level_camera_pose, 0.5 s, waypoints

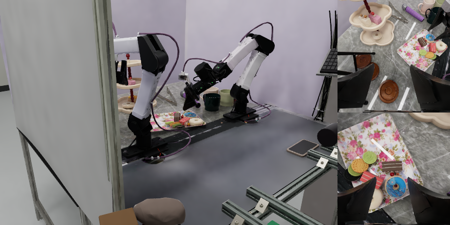R 81 493 1386, -81 58 11, 13 -1 99, 78. L -228 335 1265, 37 34 87, 92 0 -39, 85. Camera 583, 0 36 93, 100 0 0
R520623596419558511513499599078 L443584566537534587592500461085

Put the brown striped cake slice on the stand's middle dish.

R511637597423564503506503600082 L443584566537534587592500461086
